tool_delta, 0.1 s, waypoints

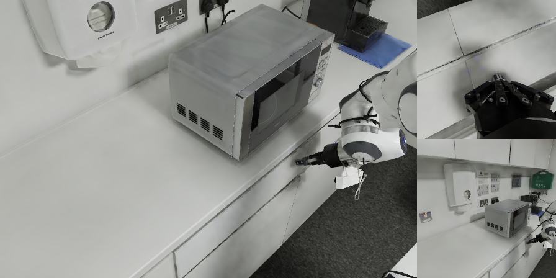R 305 961 846, -65 67 37, -73 -41 -55, 0. Camera 848, 0 71 70, 100 0 0

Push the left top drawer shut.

R494501502500500496501
